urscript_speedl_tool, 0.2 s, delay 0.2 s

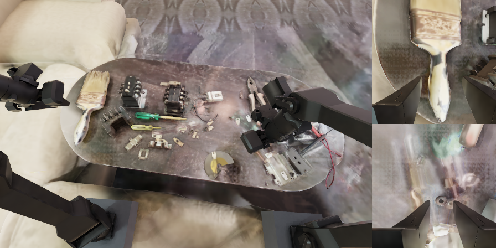R 258 569 208, 1 100 0, 94 0 35, 25. L -392 480 300, 31 92 25, 95 -31 -4, 45. Camera 590, 0 90 44, 100 0 0

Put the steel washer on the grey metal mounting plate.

speedl(in_tool([-0.001, 0.003, 0.010, 0.00, 0.00, 0.00]), a=5) # right
rq_move(183) # right
speedl(in_tool([0.000, 0.000, 0.000, 0.00, 0.00, 0.00]), a=5) # left
rq_move(123) # left
